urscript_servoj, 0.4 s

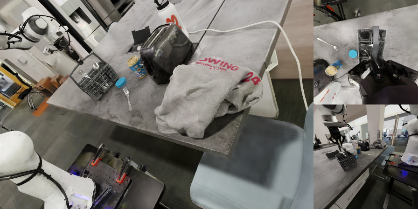R joints 38 31 -1 -80 1 110 47, 564 421 225, -2 -1 -100, 20 98 -2, 17. Camera 134 -729 509, 39 70 -59, 47 -71 -53
servoj([0.6581, 0.5335, -0.0230, -1.3983, 0.0157, 1.9270, 0.8133])
rq_move(206)

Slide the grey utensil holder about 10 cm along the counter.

servoj([0.5978, 0.4406, 0.0094, -1.5502, 0.0012, 2.0019, 0.5028])
rq_move(255)
